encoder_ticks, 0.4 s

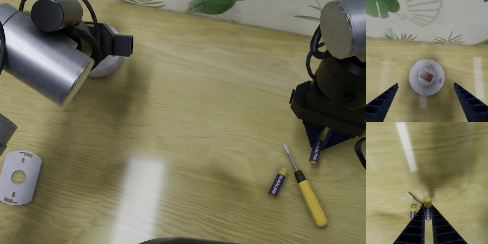R joints -61 -25 35 -52 -54 96 -52, 405 -174 53, -15 3 -99, -20 -98 1, 13. L joints -35 27 -18 -88 17 74 61, 533 209 93, 58 0 -82, 0 -100 0, 103. Camera 123 10 885, 33 4 -94, 11 -99 0
1357,1760,2442,1457,1431,3142,1456,13,1647,2350,1848,1041,2243,2891,2746,103

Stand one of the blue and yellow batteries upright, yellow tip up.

1347,1740,2480,1442,1388,3132,1471,0,1647,2350,1848,1041,2243,2891,2746,103
